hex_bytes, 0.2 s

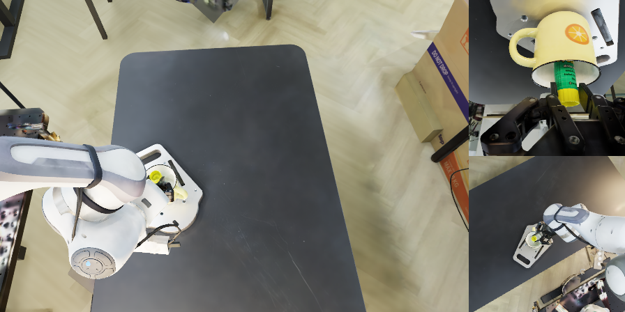R -204 774 328, 6 70 71, -100 0 8, 29. Camera 907, 0 89 46, 100 0 0

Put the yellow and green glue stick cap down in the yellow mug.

8007FC7FC800800800EA0
